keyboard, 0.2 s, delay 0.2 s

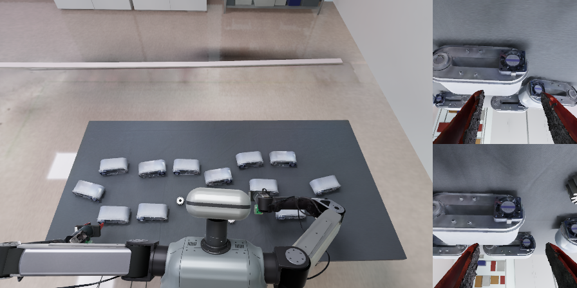R 237 1201 520, 0 82 57, -100 1 -1, 59. L -550 1203 351, 0 79 62, -100 1 0, 59. Camera 1303, 2 82 57, 100 -2 0

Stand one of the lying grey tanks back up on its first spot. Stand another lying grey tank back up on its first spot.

R> f2 x1 L> f3 x1
